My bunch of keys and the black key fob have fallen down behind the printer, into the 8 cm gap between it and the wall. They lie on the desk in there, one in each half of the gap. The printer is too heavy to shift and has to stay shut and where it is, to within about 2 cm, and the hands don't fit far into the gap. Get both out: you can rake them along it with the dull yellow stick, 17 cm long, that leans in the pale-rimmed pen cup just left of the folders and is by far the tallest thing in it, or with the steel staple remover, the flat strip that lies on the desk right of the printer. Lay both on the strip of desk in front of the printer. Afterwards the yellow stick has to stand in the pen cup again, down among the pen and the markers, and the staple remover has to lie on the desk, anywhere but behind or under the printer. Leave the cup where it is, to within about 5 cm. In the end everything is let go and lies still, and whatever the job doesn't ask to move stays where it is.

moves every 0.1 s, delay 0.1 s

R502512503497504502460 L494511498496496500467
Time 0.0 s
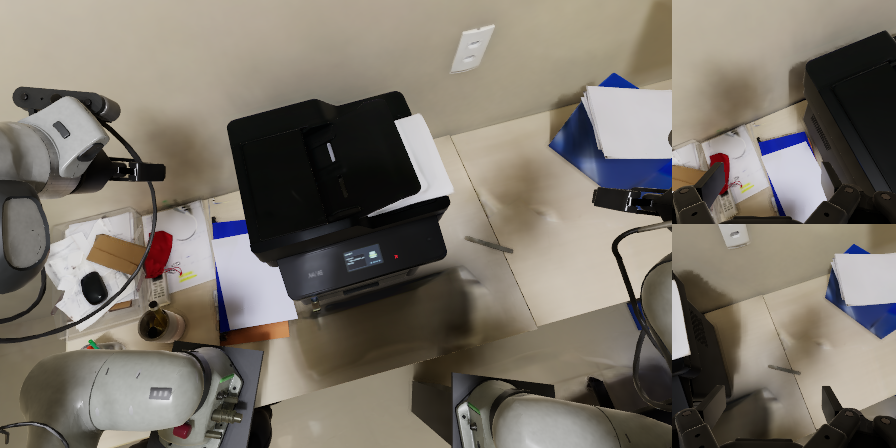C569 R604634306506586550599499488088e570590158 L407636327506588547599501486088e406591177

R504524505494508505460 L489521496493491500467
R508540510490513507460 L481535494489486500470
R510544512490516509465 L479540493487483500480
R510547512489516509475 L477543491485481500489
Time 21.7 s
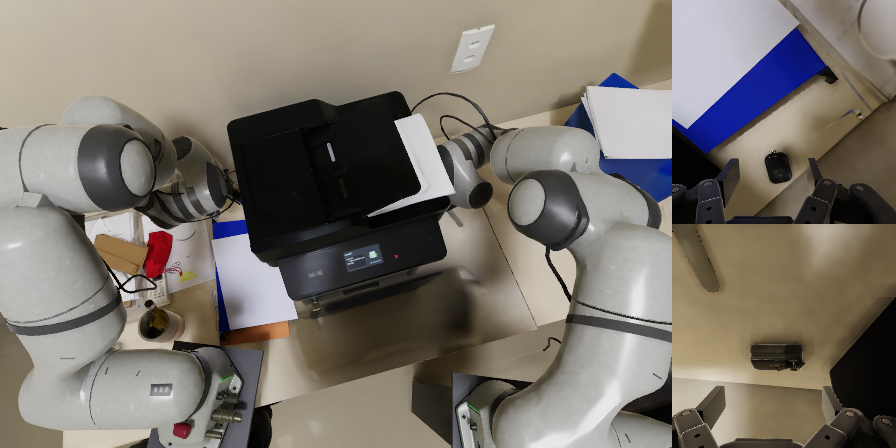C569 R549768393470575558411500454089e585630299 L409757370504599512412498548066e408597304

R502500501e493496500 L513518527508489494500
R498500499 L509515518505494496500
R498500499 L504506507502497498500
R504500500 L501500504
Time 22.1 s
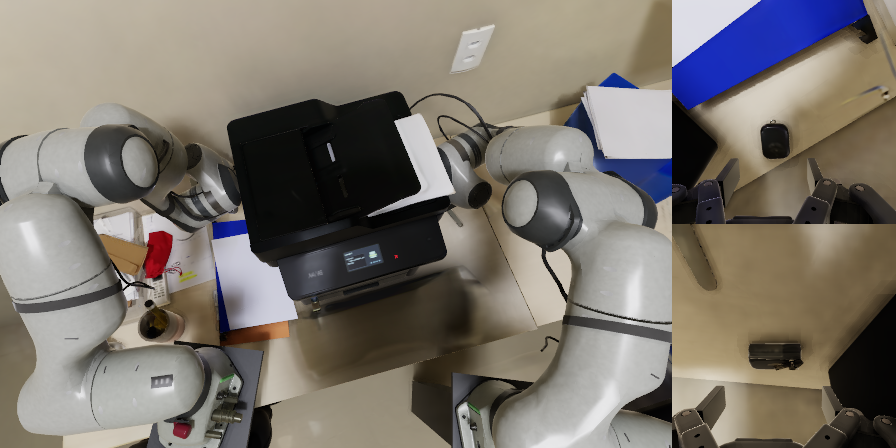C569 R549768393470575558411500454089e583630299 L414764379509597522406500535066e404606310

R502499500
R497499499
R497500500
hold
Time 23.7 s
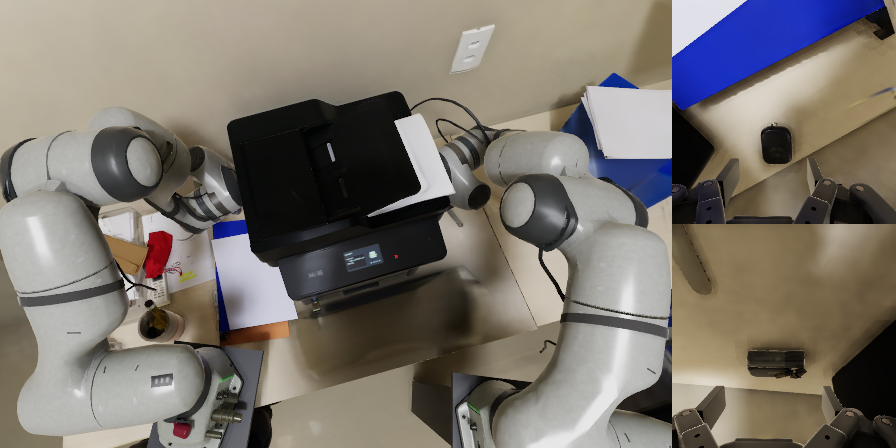C569 R548776395466573560413499451089e583638300 L415772380509597522406501535066e403613313

R492521516 L504531510
R493515514501499500500 L502525509
R495507508500499500460 L500513504500500500460
R499503503500500500460 L499505502500500500460
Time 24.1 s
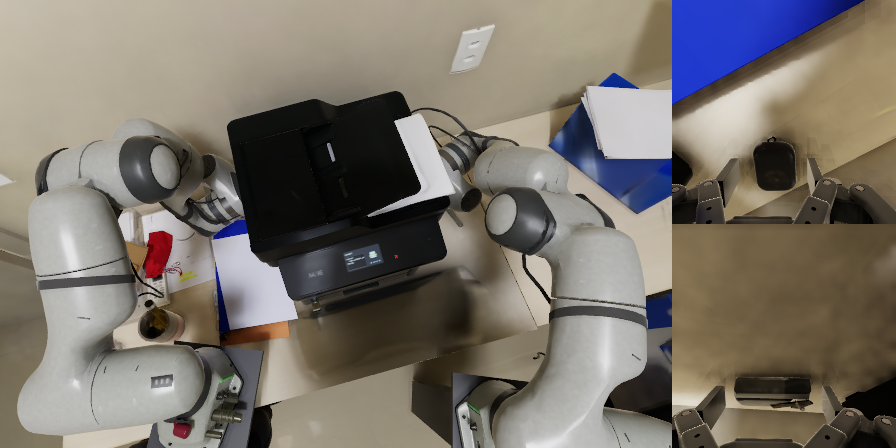C569 R545783401464571560414499450085e582649300 L416783383510597522406502535062e403623317

R501499500500500500460 L499499501500500500460
R500500500500500500460 L500500500500500500460
R500500500500500500460 L500500500500500500460
R500500500500500500460 L500500500500500500461
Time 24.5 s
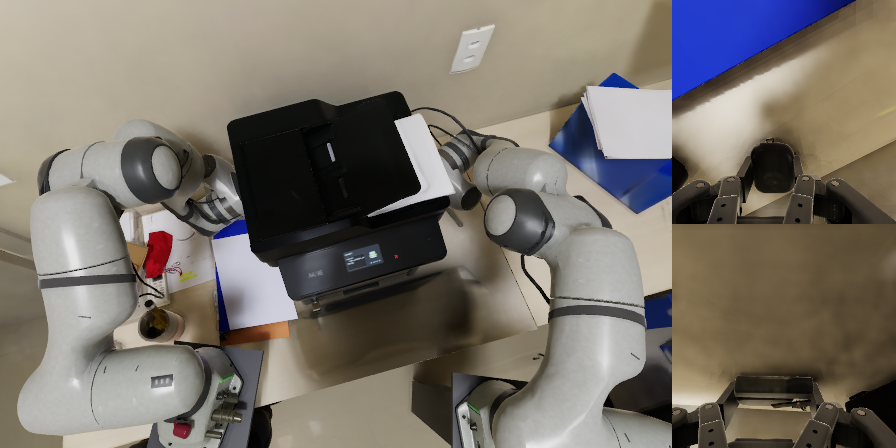C569 R546782401465571561413499450067e582650300 L416782383510597522406502535039e403624317

R500500500500500500460 L500500500500500500461
R501490499 L499490499500500500461
R503480498 L498480497
R504475497 L498475496
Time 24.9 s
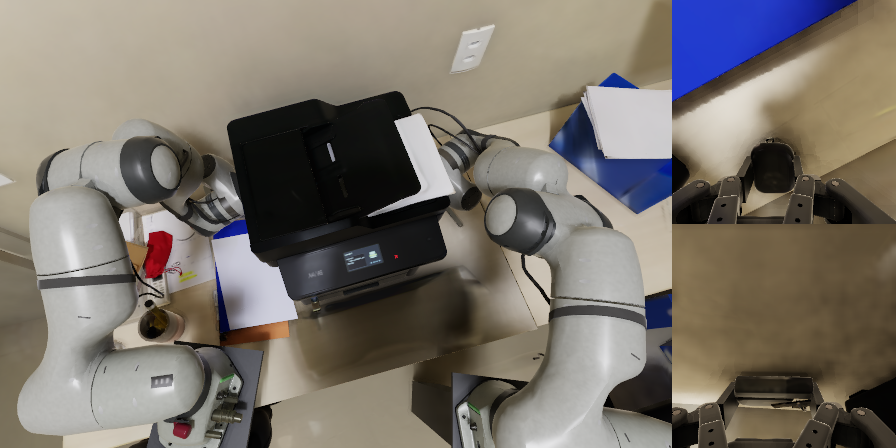C569 R546781401465571561413499450067e583649300 L416780383510597522406501535039e403623316

R505478496 L498479495
R502491496 L499491497
R500497498 L500497499
R499499500
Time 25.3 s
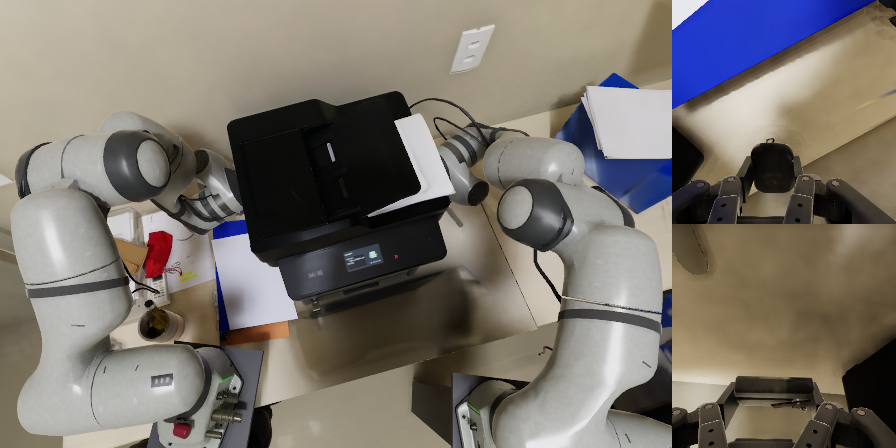C569 R548774401465571560413499450067e585641300 L415774382510597522406502535039e402616314

hold
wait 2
R504494492500498500490 L499488494499501499490
R508488485499497500490 L497475486499502498490
R515487467499493500490 L496458472497504496490
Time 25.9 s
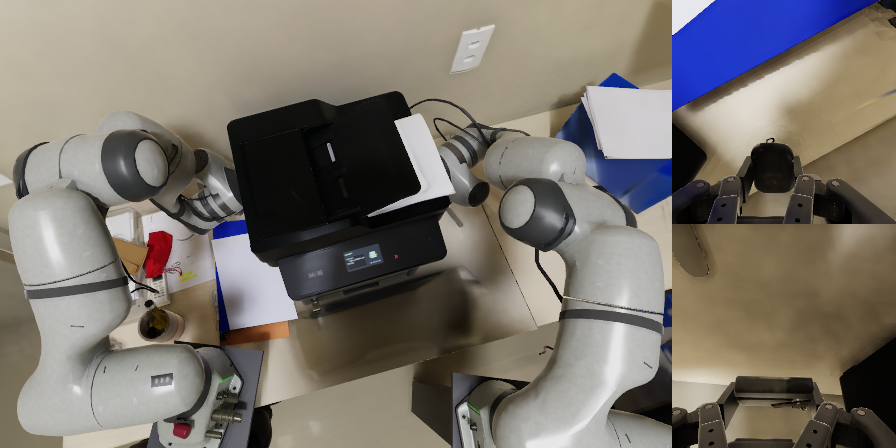C569 R548773399464572560414500449067e587639299 L415771381511597522407502536039e401613313

R518491454499489499490 L497451464496505495490
R517500442499487500490 L500449460495506495490
R517502442499487500490 L502450461495506495490
R515503441499487500490 L504453461494506496490
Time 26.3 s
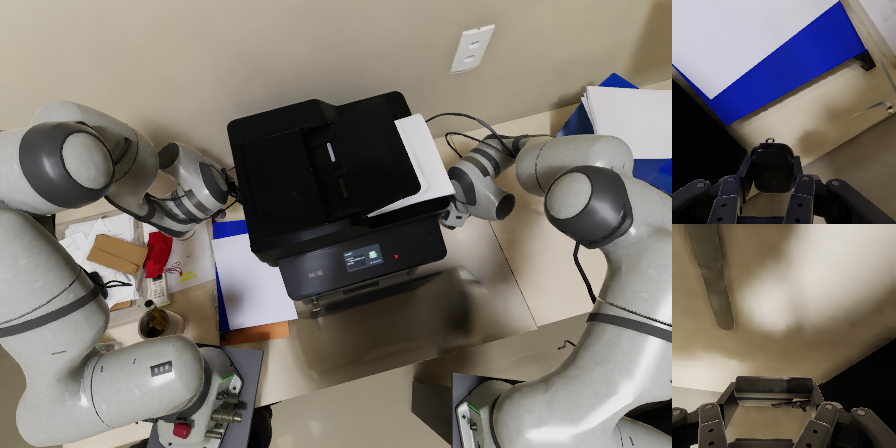C569 R556772377456574551424500435067e599627295 L415749365519597514411512543039e396592298

R513503440500487499490e515476489 L503453461494506497490
R511503439501487499490e510477489 L505454461495506498490
R511503438501487499490 L506454460495506498490
R507502437501487500490 L505457460495506498490
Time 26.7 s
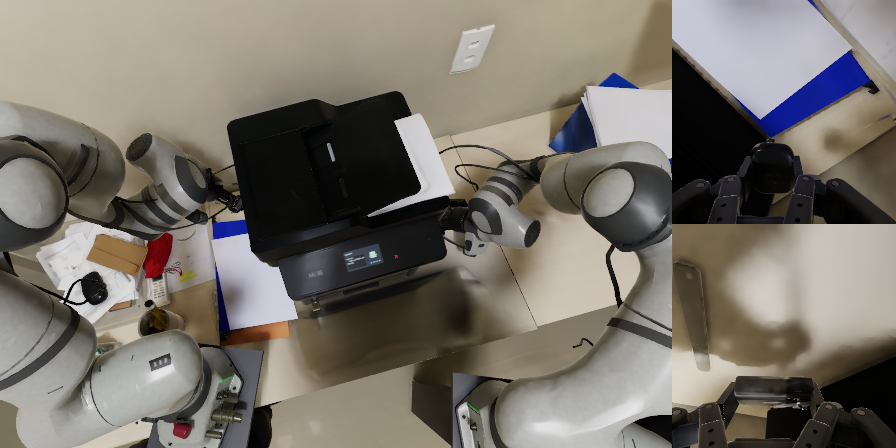C569 R561774351448575542438502421067e607619291 L416731349524597505415518550039e401575278

R507501437502488500490 L506457461494506499490
R502498435502488500490 L508458461495505500490
R497496436501488500490 L509458460495505501490
R492493441501488501490e497484494 L510460460495505501490
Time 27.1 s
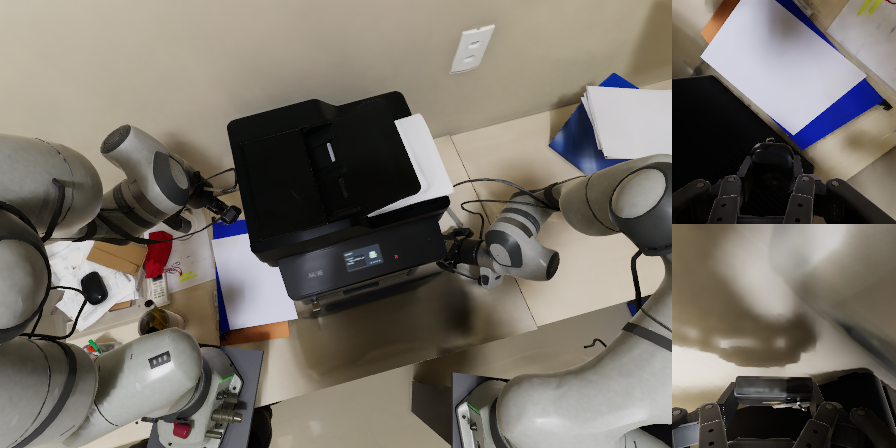C569 R562774328443574535451504413067e611615287 L419715336524597496420522555039e410566258

R490493446501490501490e495486496 L511461460494506501490
R484492446500490501490 L513462460495506502490
R479490445500490501490 L513462459495506503490
R473490446499490502490 L515464457495505504490
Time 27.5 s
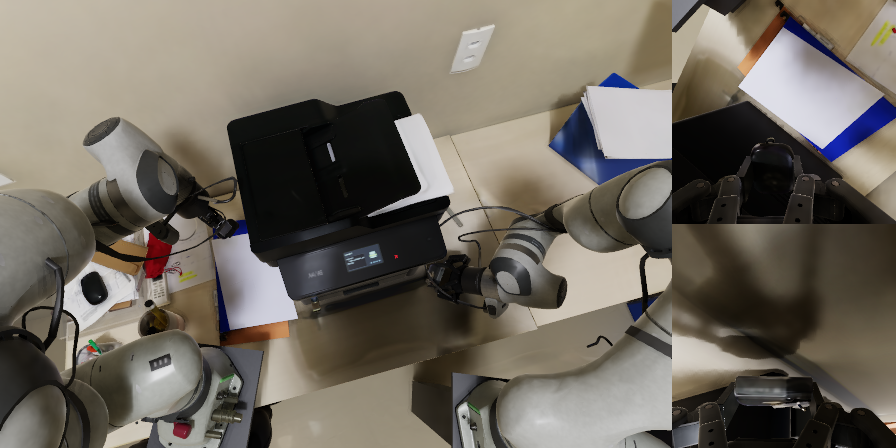C569 R555771302436573525468504405067e610610285 L425697317521597486425525562039e422566229

R469491446499490502490 L516466457495505504490
R467499455498492501490 L518468458496506505490
R469505465497494501490 L519470457496506505490
R480517480498496501490 L520475459496505505490
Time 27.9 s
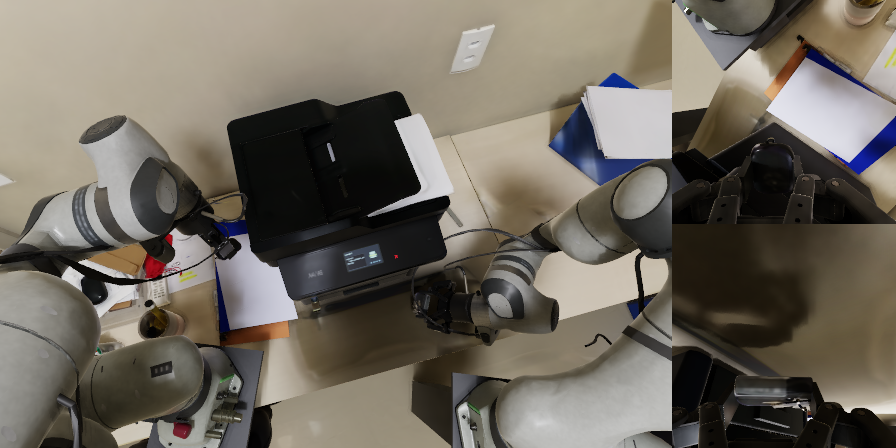C569 R544769284432571516478501402067e608611287 L431685302515597480429525566039e428572206

R489523488499497501490 L520478461497504505490
R499524498e496524511 L522483462498504506490
R500519499e495518509 L525485462499504507490
R501515501 L530492461499504507490
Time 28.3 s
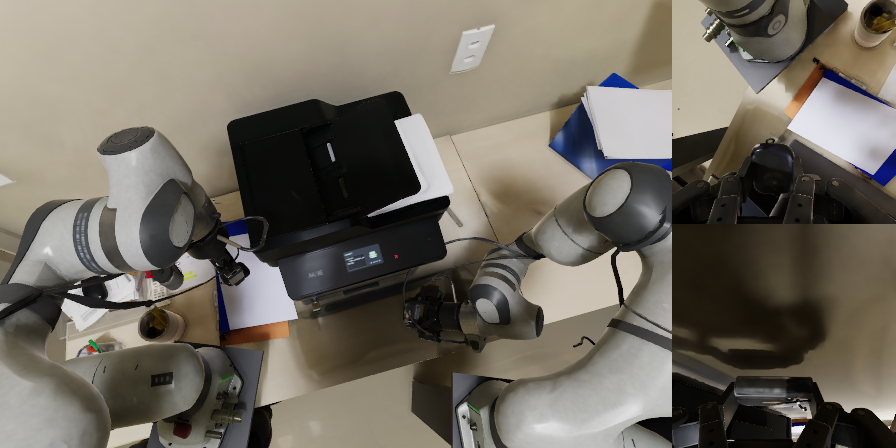C569 R539778279430571513482500402067e606621291 L441676284504597475433521571039e425585185

R500515500 L533496461500504507490
R501510499 L537507462501504506490e486527473
R501504500 L540514463502503506490e488526477
L539526469503501506490
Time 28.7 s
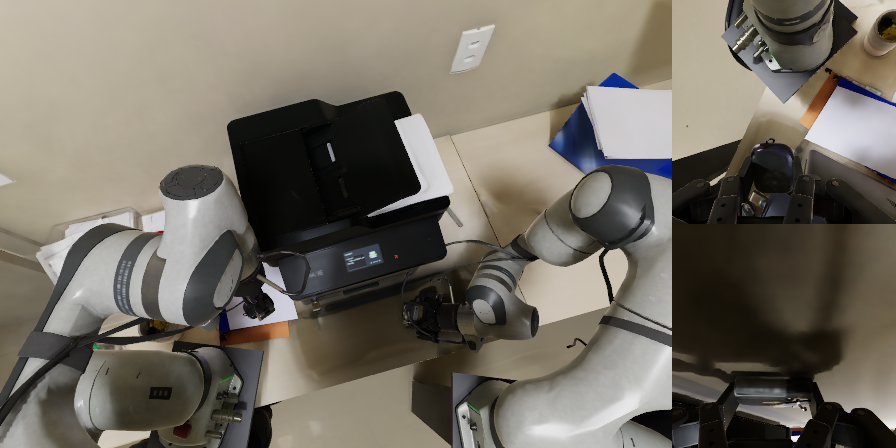C569 R539782279430571512482499402067e605624293 L456678268493597476436515575039e419595174

L537530476505501504490
L534536483506500502490e501517489
L532541486506499501490e508519489
L527543493506498500490
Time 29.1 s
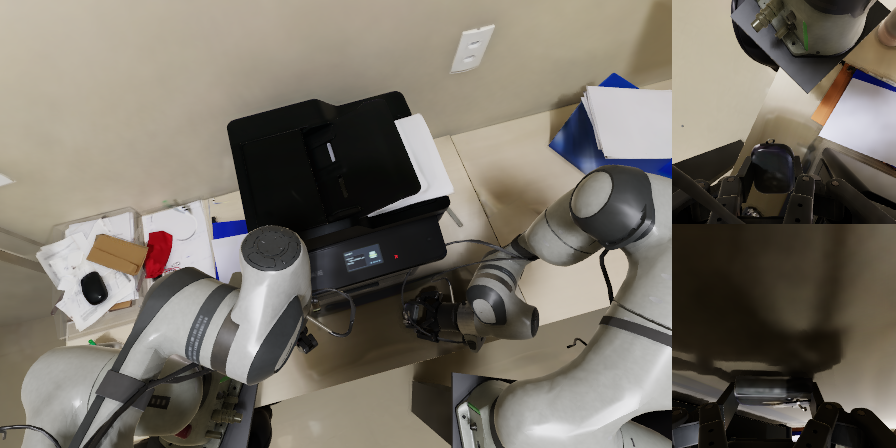C569 R539782279430571512482500402067e605624293 L469689260489598482436507577039e417600170

L525540496506498499490
L522537497505498498490e512516493
L520538497505498498490e514521491
L518538501505498498490
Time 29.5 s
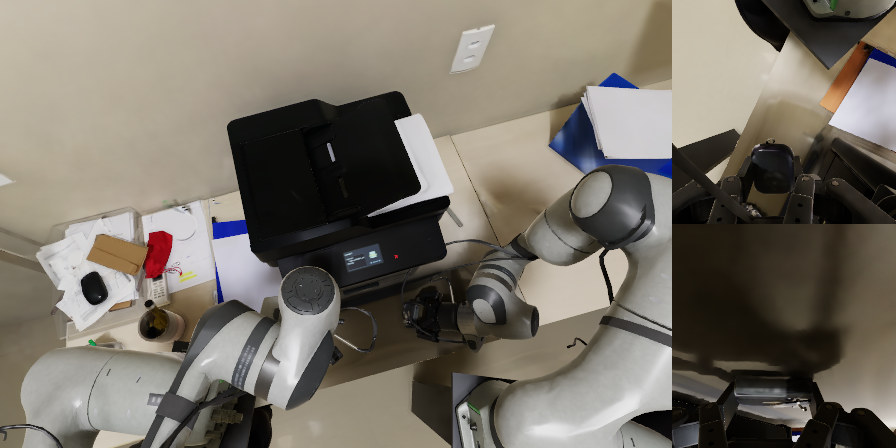C569 R539781279430571512482499402067e605624293 L479706257491599489435503576039e422606168

L518538501505498497490
L518540502505498496490
L517544502506497496490e515520495
L518548504507497496490e517526494
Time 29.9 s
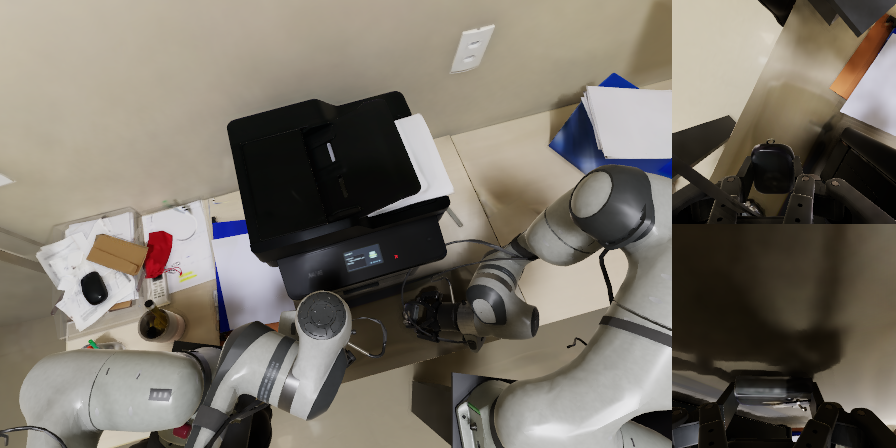C569 R539782279430571512482499402067e605624293 L485722258496600496433500574039e428613165

L518549506507497495490
L517549506506497494490
L515549507506498493490
L514550508507498493490
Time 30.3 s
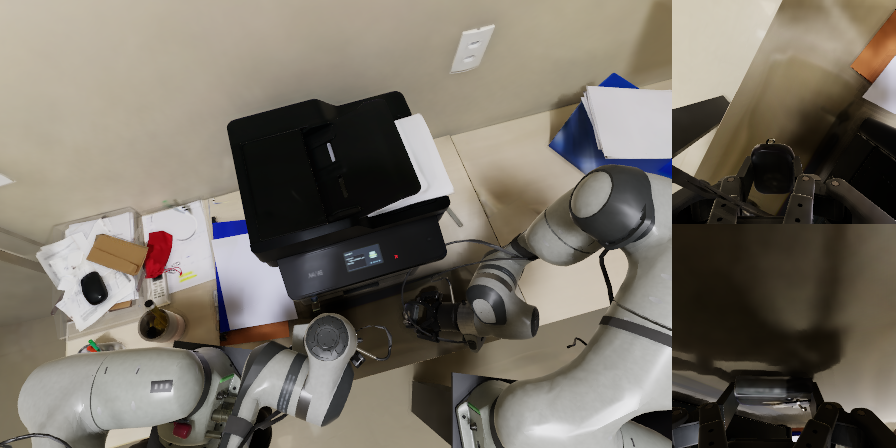C569 R539782279431571512482499402067e605624293 L492742259503600504430499571039e435624164

L513551508507497493490e522527503
L512551507506497493490e525526506
L513551508505497493490
L510546509504498494490
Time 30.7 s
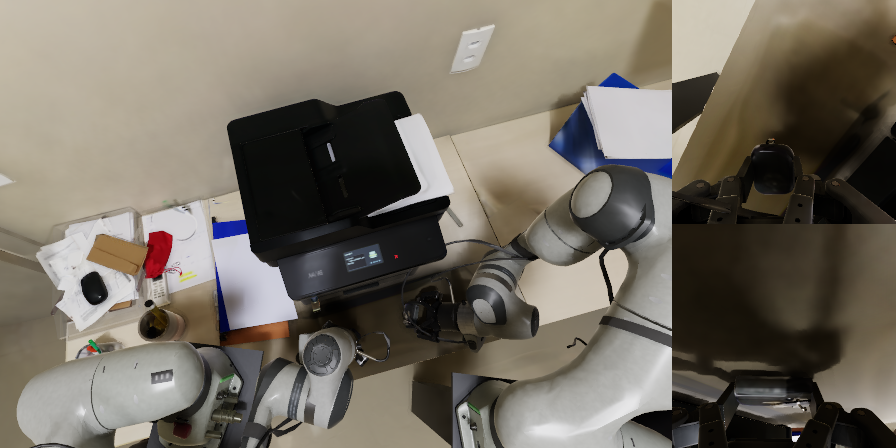C569 R539782279431571512482499402067e604624293 L497765262513598514427501568039e442637164

L506542507504499496490e514532505
L504528501502500497490e514513507
L505518500
L503513503
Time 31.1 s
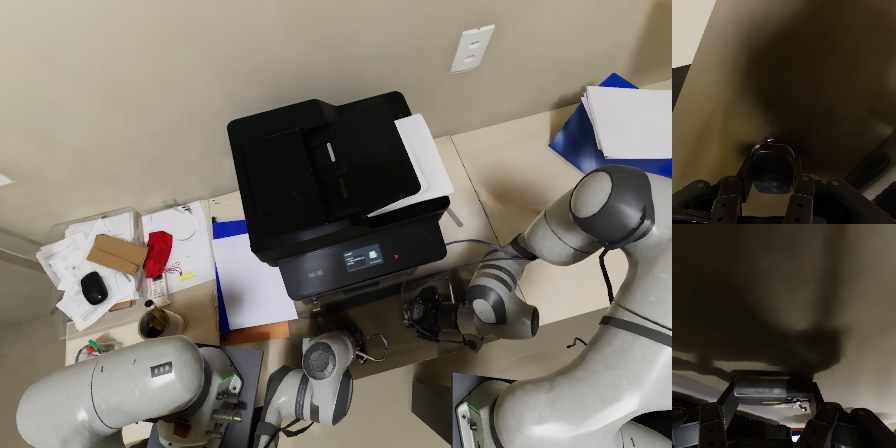C569 R539782279431571512482499402067e604624293 L498778263517597517426501568039e447647166

L500514502
L501509499e506502504
L501502500e507496504
L502498501
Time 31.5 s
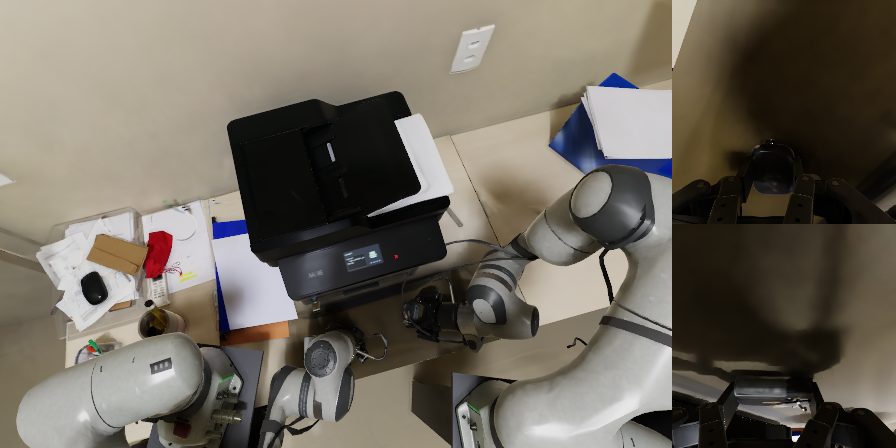C569 R539782279431571512482499402067e604624293 L498782263517597517426501568039e450649167

L501499501
hold
hold
hold
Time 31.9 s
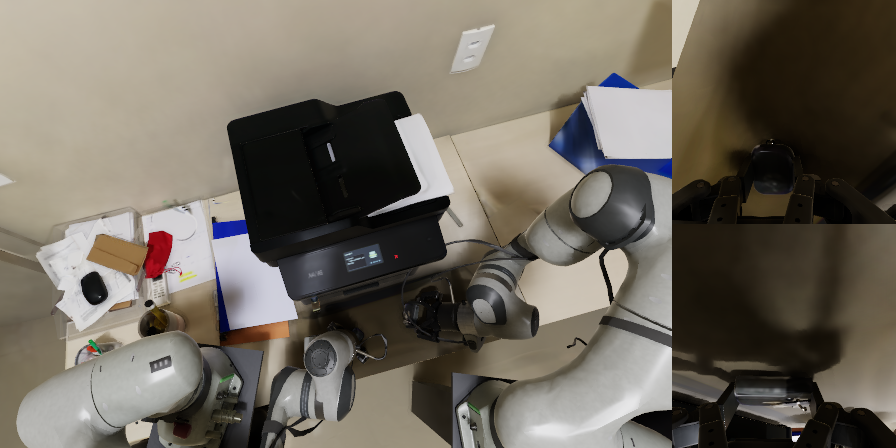C569 R539782279431571512482499402067e604624293 L499782263518597517426502568039e451648168

hold
hold
R500500500500500500522 L501500500500500500527
R500500500500500500522 L501499500500500500527
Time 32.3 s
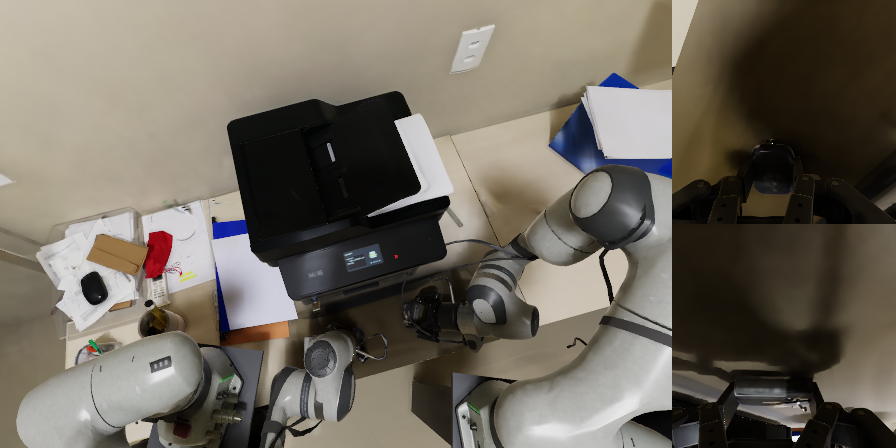C569 R539782279431571512482499402067e605623293 L499782264517597517426501568039e451647168

R506491499500500500522 L499489499500500500527
R512482498500500500514 L497478498500500500520e499475500
R515470497500500500505 L495465495500500500511e496461499
R513465498 L496459495
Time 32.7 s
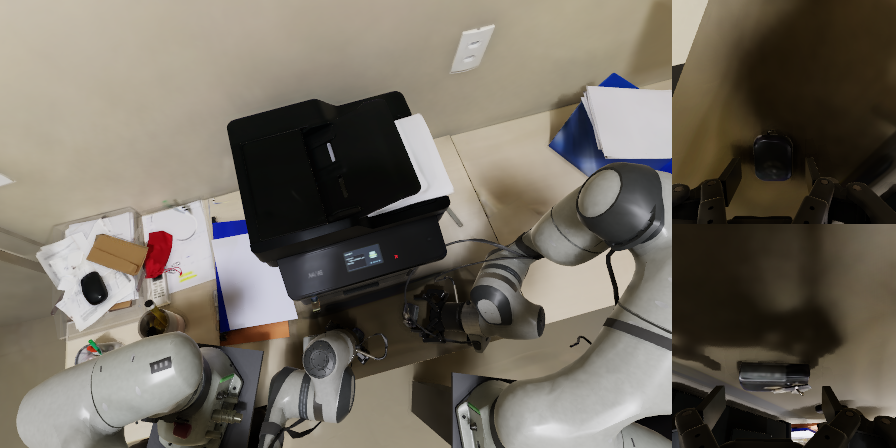C569 R543775279431571512482499402088e605617290 L498774263518597517426501567066e450641168

R507471497 L497468497
R504480499 L497478498
R501493499 L498492499
L499497500
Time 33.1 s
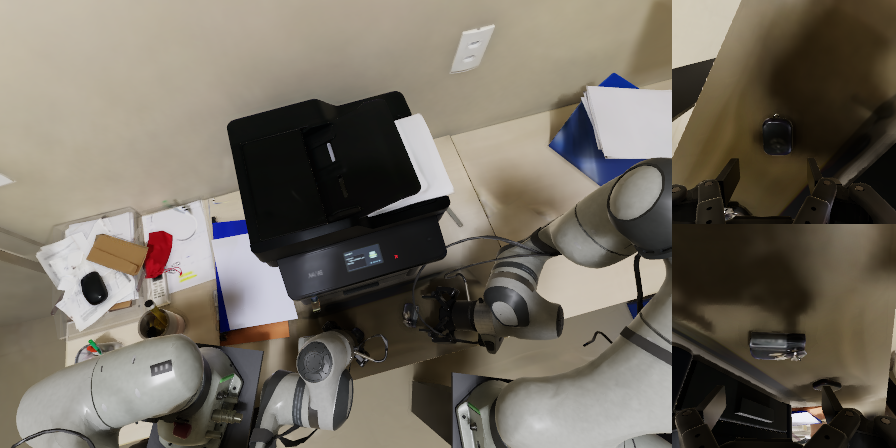C569 R545766278431571512482499402088e606607286 L497764262518597517426501568065e448631168

hold
hold
hold
hold
